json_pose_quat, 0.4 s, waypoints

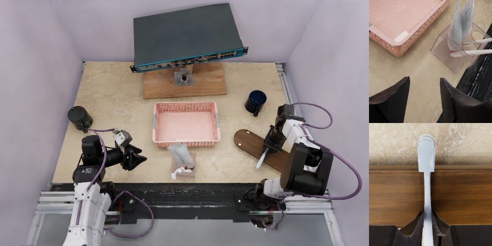R 211 -361 46, 11 -9 -99, -56 -83 1, 10. L 160 177 133, 47 -82 -34, -79 -56 25, 42. Camera -160 17 970, 48 -1 -88, 0 -100 1
{"right": {"position": [0.211, -0.361, 0.046], "rotation": [0.027, 0.954, -0.293, 0.063], "gripper": 0.010}, "left": {"position": [0.160, 0.177, 0.133], "rotation": [0.354, 0.756, -0.311, 0.455], "gripper": 0.042}}

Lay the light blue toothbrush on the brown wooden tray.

{"right": {"position": [0.220, -0.363, 0.048], "rotation": [0.027, 0.953, -0.292, 0.075], "gripper": 0.000}, "left": {"rotation": [0.355, 0.756, -0.310, 0.454]}}
